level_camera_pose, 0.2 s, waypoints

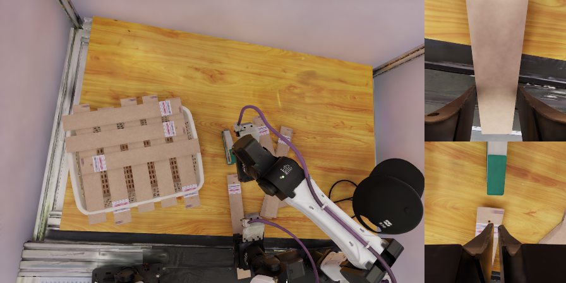R 232 735 18, -7 97 24, 97 1 24, 5. L 250 793 -239, -4 98 21, 100 2 9, 43. Camera 827, 19 97 14, 98 -19 0
R558684255493597524597501524005 L562698190496598521600502509043

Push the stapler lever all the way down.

R558684255493597525597501524004 L563699191496597522599502510000
